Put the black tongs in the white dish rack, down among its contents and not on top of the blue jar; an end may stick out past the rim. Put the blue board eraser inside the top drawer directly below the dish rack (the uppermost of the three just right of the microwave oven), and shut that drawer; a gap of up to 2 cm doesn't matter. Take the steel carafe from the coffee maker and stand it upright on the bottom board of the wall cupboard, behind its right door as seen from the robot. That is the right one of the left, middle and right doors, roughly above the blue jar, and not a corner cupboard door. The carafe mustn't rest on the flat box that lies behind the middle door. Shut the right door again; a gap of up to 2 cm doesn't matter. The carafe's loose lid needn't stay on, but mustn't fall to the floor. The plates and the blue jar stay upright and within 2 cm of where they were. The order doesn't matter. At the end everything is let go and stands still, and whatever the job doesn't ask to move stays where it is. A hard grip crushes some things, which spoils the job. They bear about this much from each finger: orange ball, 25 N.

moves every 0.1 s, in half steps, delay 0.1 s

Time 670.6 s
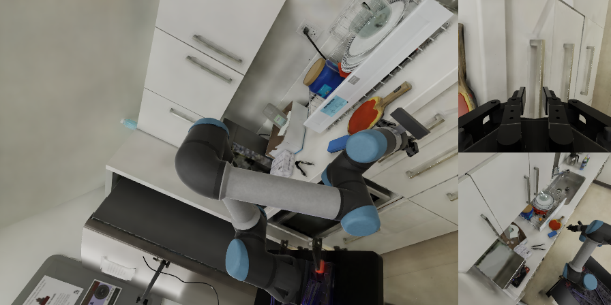C509 R523646424530573561471568433024

R517536505506502500500
R506518502
R497502503
R497502503
R497502501
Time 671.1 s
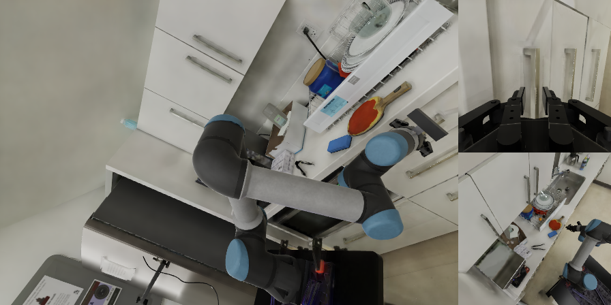C509 R527652424531571564470571436024

R497502501
R497502501
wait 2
R504516512
R507530525
R513542536
R514544538
R515538532
R511530526
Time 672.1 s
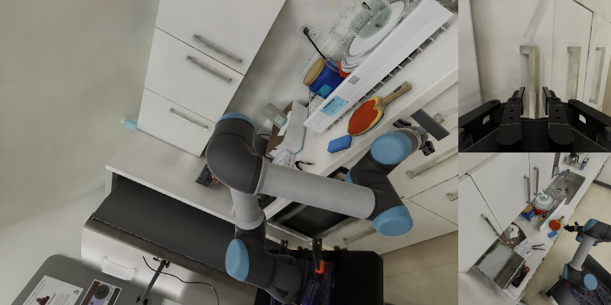C509 R529660431531571564470571436024

R508520516
R507516514
R508514512
R507514514
R505510509
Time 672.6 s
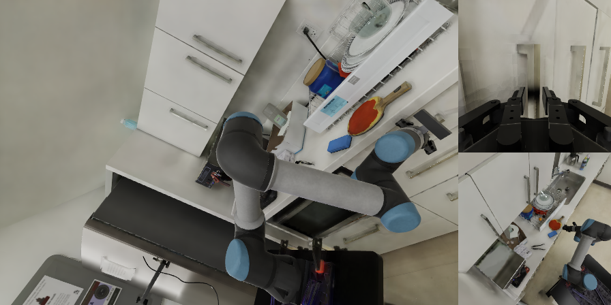C509 R530664435531571564470571436024

R503504503
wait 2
R500502496
R498504490
R494504482
R490504478
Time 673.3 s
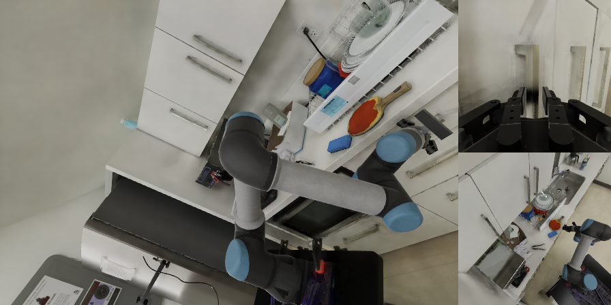C509 R530665434531571564470571436024

R482502464
R475502451
R467500434
R463500426
R462500424
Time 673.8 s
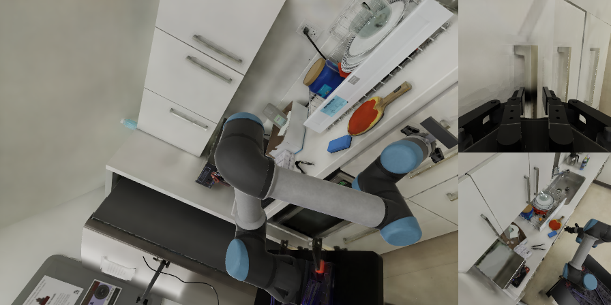C509 R525665423531571564470571436024

R462500424
R464500425
R462500424
R464500425
R462500424
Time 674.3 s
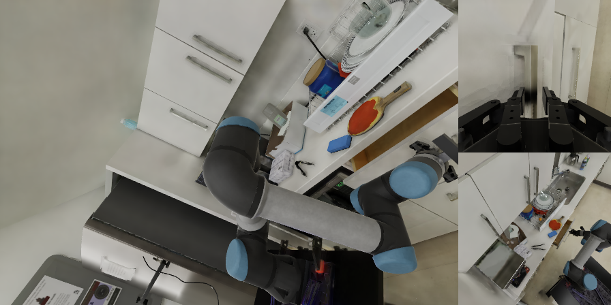C509 R518666408531570564470571436024

R462500424
R462498424
R462498424
R462500424
R467500432
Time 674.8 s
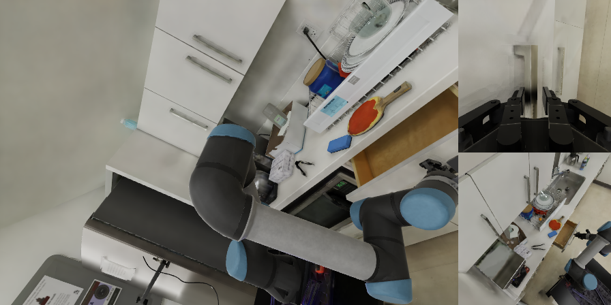C509 R510666392531570564470571436024

R471498440
R482498464
R490498483
R499498497
R499496497
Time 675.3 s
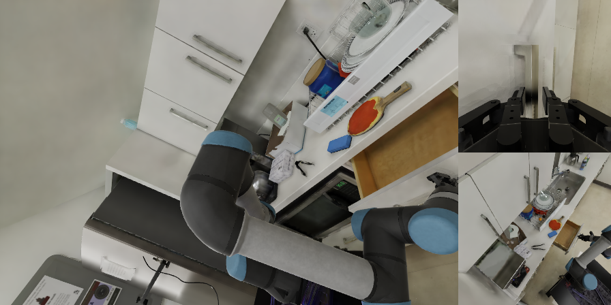C509 R506666383531571564470571436024

R499496497
R499496497
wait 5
R496488494
R495476487
R487454473499500502500
R480442464
R477414488489500506500
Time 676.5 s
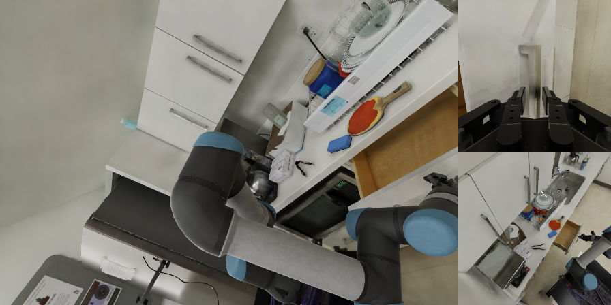C509 R504660380530571564470570436024

R477396519478500510500
R481382551470502514500
R483380558468502515500
R481392581470506516540
R479402597471508518540
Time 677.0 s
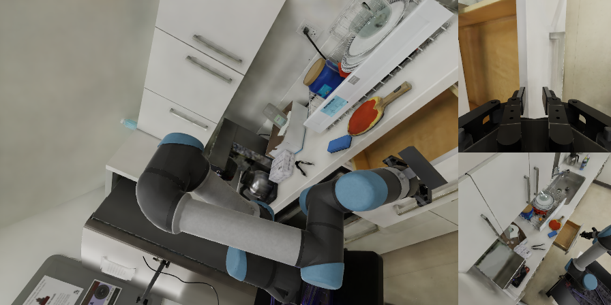C509 R499633388523586546462552423026

R479432623475514518540
R480450637476518516537
R480470648479522515524
R482474648480522516512
R481478650480522516500
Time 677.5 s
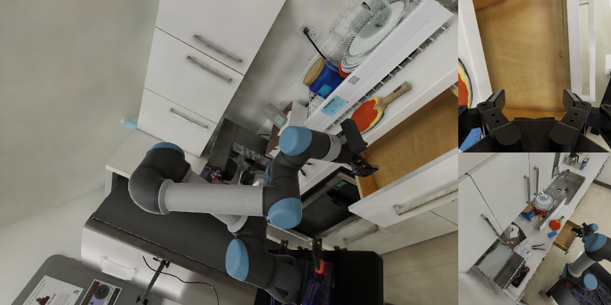C509 R494622418516595527445531422076

R481478650480522516500
R482476648480524516500
R484476649480524516500
R484476649480524516500
R481480650480522516500
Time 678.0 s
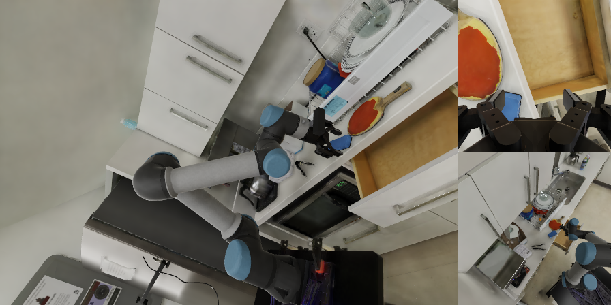C509 R490617448508599511430513429076

R483502625484518513500
R486528600487514510500
R493552553493508506500
R497556529497504503500
R500540506
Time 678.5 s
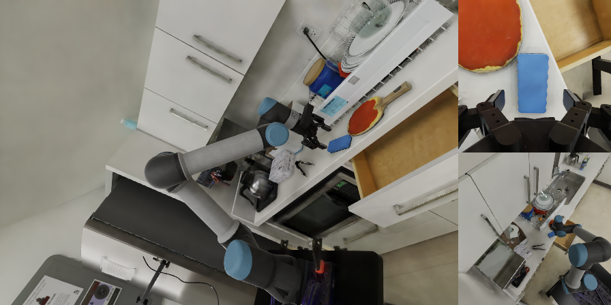C509 R487620471501600500422501437076

R498520504
R499506502
R499506502
R499506502
R499506502
hold
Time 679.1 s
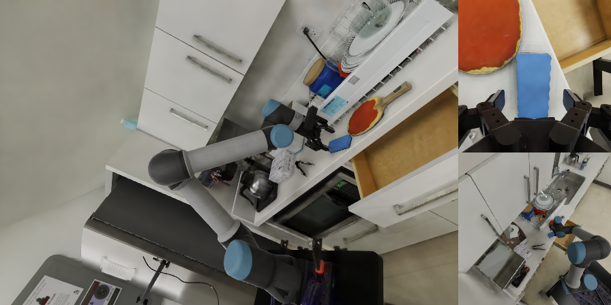C509 R487623471500600500422500438076

hold
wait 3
R502516501500502500500
R504532502500504500500
R502540501
R500536500
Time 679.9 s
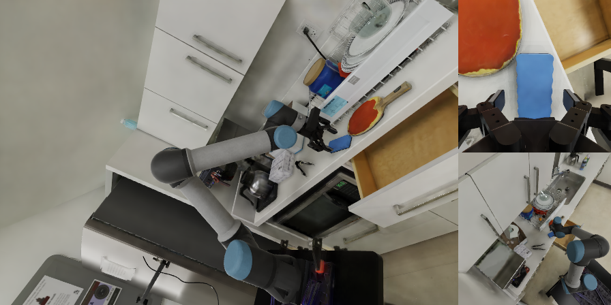C509 R488627472500600500421500439076

R498530499
R498528499
R496516498499502502460
R496508498499502502460
R496500498499502502460
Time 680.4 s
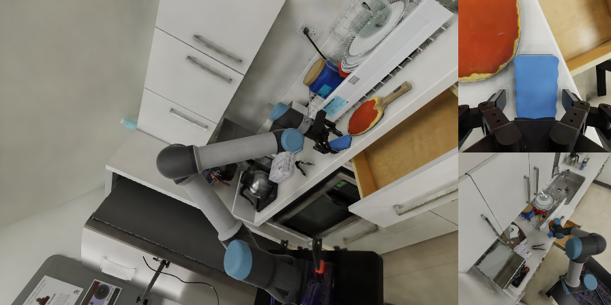C509 R488633472500600500420500439065

R498500499500500500460
R498500499500500500460
R498500499500500500460
R498500499500500500460
R500500500500500500460
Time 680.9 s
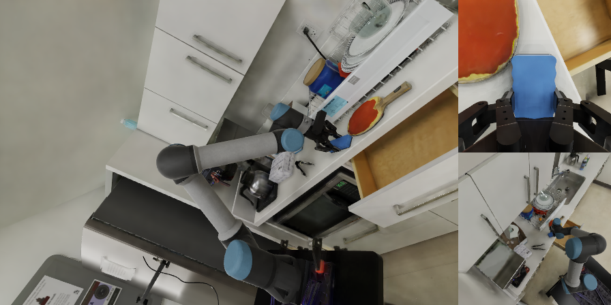C509 R488633472500600500420500440045

R500474500
R500450500
R504426491500496500490
R510420482500494500490
R522432446501484498490
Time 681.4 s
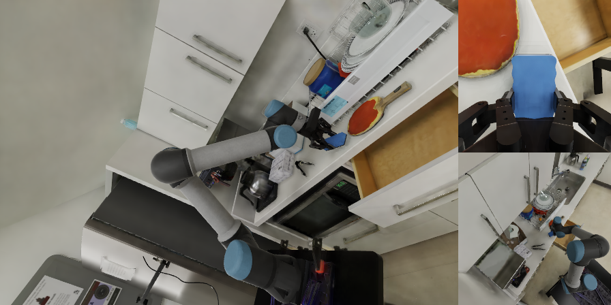C509 R487624471499600500421499439045

R533452414501476498490
R543478386501468498490
R545488380500466500460
R545496376501464498460
R546496374501464498460
